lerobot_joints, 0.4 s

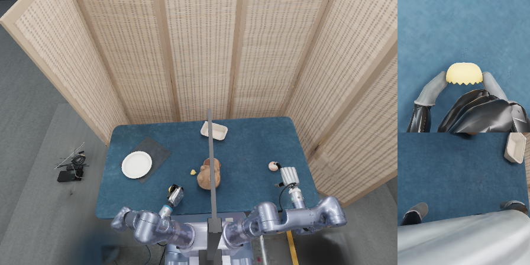R joints 3 -63 1 -96 -90 90 -11, 305 -394 237, 42 49 -77, 89 -5 46, 102, tips -9 66 143, -14 158 146, -23 84 86, -35 87 69, -52 89 61. L joints -21 -106 14 -72 87 83 105, 303 205 52, 43 20 -88, 63 -76 14, 44, tips 28 96 119, 49 132 138, 41 86 80, 48 89 59, 62 90 47. Camera -195 16 1427, 56 1 -83, -2 -100 -3
{"right_j1.pos": 3.3, "right_j2.pos": -63.5, "right_j3.pos": 0.7, "right_j4.pos": -96.4, "right_j5.pos": -90.4, "right_j6.pos": 89.9, "right_j7.pos": -11.2, "right_grip.pos": 100, "right_thumb_x.pos": -9.0, "right_thumb_y.pos": 65.9, "right_thumb_z.pos": 142.7, "right_index_x.pos": -13.7, "right_index_y.pos": 158.1, "right_index_z.pos": 146.5, "right_middle_x.pos": -22.6, "right_middle_y.pos": 83.9, "right_middle_z.pos": 86.5, "right_ring_x.pos": -35.1, "right_ring_y.pos": 86.6, "right_ring_z.pos": 69.2, "right_little_x.pos": -52.0, "right_little_y.pos": 89.2, "right_little_z.pos": 60.6, "left_j1.pos": -20.9, "left_j2.pos": -106.4, "left_j3.pos": 14.0, "left_j4.pos": -72.4, "left_j5.pos": 87.2, "left_j6.pos": 82.9, "left_j7.pos": 104.5, "left_grip.pos": 44, "left_thumb_x.pos": 28.3, "left_thumb_y.pos": 95.7, "left_thumb_z.pos": 118.9, "left_index_x.pos": 49.1, "left_index_y.pos": 132.3, "left_index_z.pos": 138.0, "left_middle_x.pos": 41.3, "left_middle_y.pos": 85.8, "left_middle_z.pos": 79.7, "left_ring_x.pos": 47.9, "left_ring_y.pos": 89.3, "left_ring_z.pos": 58.9, "left_little_x.pos": 62.2, "left_little_y.pos": 89.6, "left_little_z.pos": 46.9}

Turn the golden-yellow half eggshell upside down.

{"right_j1.pos": 3.3, "right_j2.pos": -63.5, "right_j3.pos": 0.7, "right_j4.pos": -96.4, "right_j5.pos": -90.4, "right_j6.pos": 89.9, "right_j7.pos": -11.2, "right_grip.pos": 100, "right_thumb_x.pos": -9.0, "right_thumb_y.pos": 65.9, "right_thumb_z.pos": 142.7, "right_index_x.pos": -13.7, "right_index_y.pos": 158.1, "right_index_z.pos": 146.5, "right_middle_x.pos": -22.6, "right_middle_y.pos": 83.9, "right_middle_z.pos": 86.5, "right_ring_x.pos": -35.1, "right_ring_y.pos": 86.6, "right_ring_z.pos": 69.2, "right_little_x.pos": -52.0, "right_little_y.pos": 89.2, "right_little_z.pos": 60.6, "left_j1.pos": -19.5, "left_j2.pos": -113.7, "left_j3.pos": 17.0, "left_j4.pos": -59.1, "left_j5.pos": 88.6, "left_j6.pos": 82.1, "left_j7.pos": 123.2, "left_grip.pos": 0, "left_thumb_x.pos": 28.6, "left_thumb_y.pos": 95.3, "left_thumb_z.pos": 119.5, "left_index_x.pos": 49.2, "left_index_y.pos": 131.7, "left_index_z.pos": 137.8, "left_middle_x.pos": 41.3, "left_middle_y.pos": 85.8, "left_middle_z.pos": 79.7, "left_ring_x.pos": 47.9, "left_ring_y.pos": 89.3, "left_ring_z.pos": 58.9, "left_little_x.pos": 62.2, "left_little_y.pos": 89.6, "left_little_z.pos": 46.9}
